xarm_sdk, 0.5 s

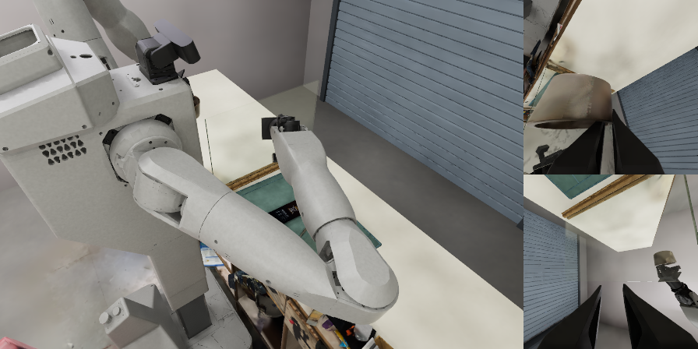R 419 -19 600, 34 78 -52, -90 43 5, 32. L 309 377 555, 53 -22 -82, 63 75 21, 10. Camera -111 -728 1214, 41 60 -68, 82 -57 0
right.set_servo_cartesian([418.5, -19.2, 599.8, 174.0, 58.5, -120.8])
right.set_gripper_position(303)
left.set_servo_cartesian([309.4, 377.4, 555.5, 165.8, 32.3, 132.0])
left.set_gripper_position(97)

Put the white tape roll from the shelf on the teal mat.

right.set_servo_cartesian([419.7, 1.2, 660.9, 194.7, 60.3, -91.7])
right.set_gripper_position(297)
left.set_servo_cartesian([377.1, 293.3, 657.7, 160.2, 27.4, 115.6])
left.set_gripper_position(0)
